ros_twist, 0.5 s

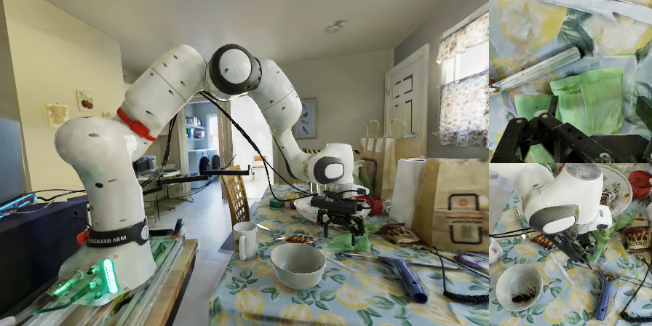R 644 162 18, 1 1 -100, -69 73 0, 88. Camera 292 -484 377, 5 99 -9, 100 -5 -5

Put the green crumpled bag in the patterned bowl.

twist: {linear: {x: 0.005, y: -0.001, z: 0.000}, angular: {x: 0.00, y: 0.00, z: 0.00}}
gripper: {position: 0.088}
